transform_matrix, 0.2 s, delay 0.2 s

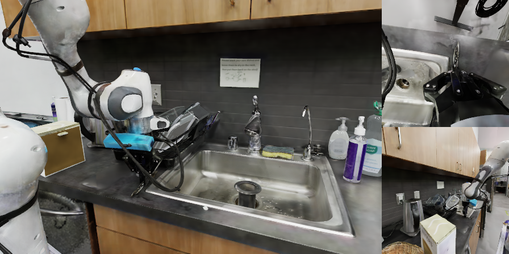R 370 11 17, 0 0 -100, -25 97 0, 11. Camera -128 -478 386, 82 51 -27, 52 -85 -2
matrix: -0.967 -0.254 0.003 0.370 -0.254 0.967 -0.004 0.011 -0.002 -0.004 -1.000 0.017; gripper: 0.011

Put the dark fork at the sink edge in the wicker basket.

matrix: -0.969 -0.248 0.002 0.356 -0.248 0.969 -0.003 0.021 -0.002 -0.003 -1.000 0.105; gripper: 0.000
